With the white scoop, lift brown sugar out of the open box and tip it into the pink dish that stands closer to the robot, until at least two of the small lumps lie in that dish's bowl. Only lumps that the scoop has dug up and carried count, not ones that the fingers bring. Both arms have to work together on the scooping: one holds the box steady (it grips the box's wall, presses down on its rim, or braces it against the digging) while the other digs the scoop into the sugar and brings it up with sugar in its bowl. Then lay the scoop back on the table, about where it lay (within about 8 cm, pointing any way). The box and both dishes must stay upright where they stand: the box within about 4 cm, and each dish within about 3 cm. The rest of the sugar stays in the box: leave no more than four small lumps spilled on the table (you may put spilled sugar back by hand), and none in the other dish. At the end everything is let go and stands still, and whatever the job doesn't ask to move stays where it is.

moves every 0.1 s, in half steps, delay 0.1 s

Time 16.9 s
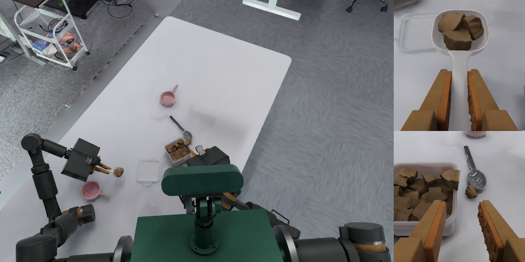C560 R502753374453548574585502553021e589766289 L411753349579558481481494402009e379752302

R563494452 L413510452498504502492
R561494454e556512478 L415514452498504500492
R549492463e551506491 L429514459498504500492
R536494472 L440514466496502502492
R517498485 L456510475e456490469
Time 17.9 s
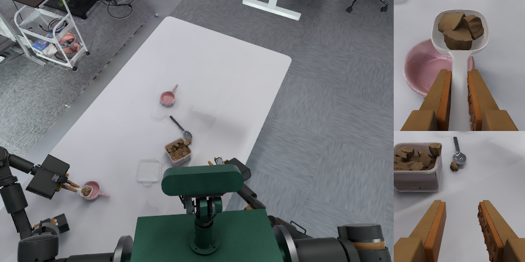C560 R518751362453548574585501553021e602769283 L386757335578558476476492403009e362749291

hold
hold
L500500498490494503492
L498502496482488505492
L499502492470480506492
L499504490459472507492
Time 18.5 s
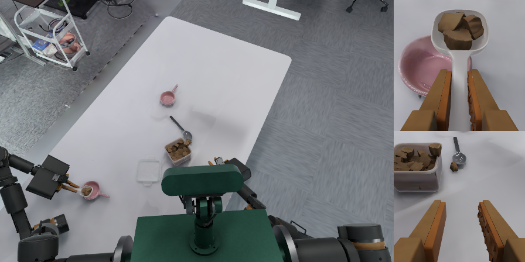C560 R517751362453548574585501553021e602769283 L386758334578557475486477404009e361749290

L497504490453468507492e481498479
L497502490449468509492e479496479
L499498488447470511492
L503494492445468508492
L504494494445470508492
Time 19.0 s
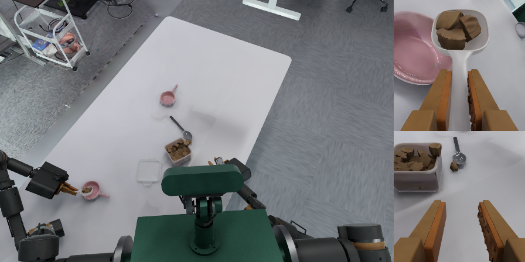C560 R517751362453548574585501553021e602769283 L385757331582551473517434427009e358749286

L505494492447470509492
L504492496447472509492
L502490498447474507492
L504488500447476507492
L504490500447478509492
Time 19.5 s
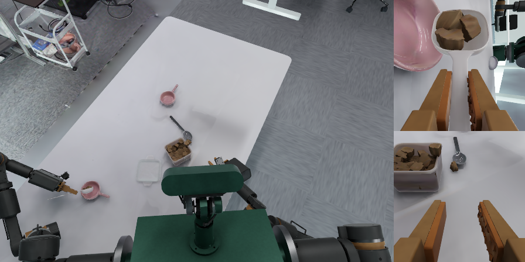C560 R517751362453548574585501553021e602769283 L387755330586542472537410477009e355748284

L504490502449478509492
L504490504449478507492
L502492506451480507492
L500492506453484507492
L499492508454486505492
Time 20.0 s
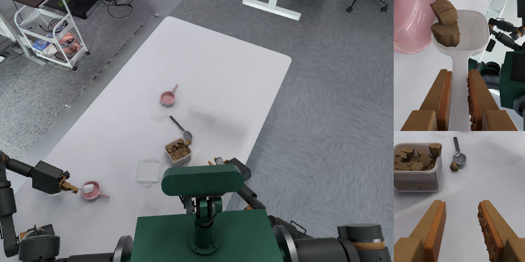C560 R517751362453548574585501553021e602769283 L388752331589534470543414529009e352745284

L501494510454486505492
L501494510456486505492e498494506
L501494508456486505492e498496506
L501494508466488504492
L500496506476492502492
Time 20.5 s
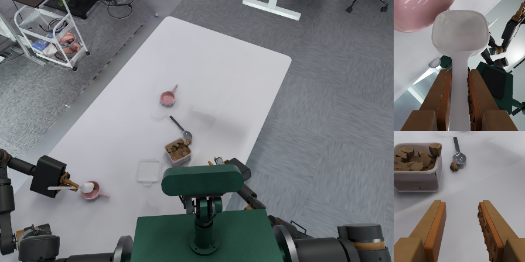C560 R517751362453548574585501553021e602769283 L388751334592526470539436566009e350743285

L500498502488496501492
hold
hold
hold
L509500509510502499492
L521498517522504497492
